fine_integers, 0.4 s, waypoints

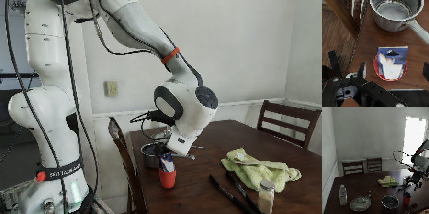R 328 -187 162, 21 61 -76, 94 -33 0, 88. Camera -137 -623 498, 68 70 -22, 71 -71 -3
32809,-18676,16191,-21409,-15156,-7830,8818

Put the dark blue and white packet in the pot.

34047,-16388,12525,-21320,-15229,-7813,8860
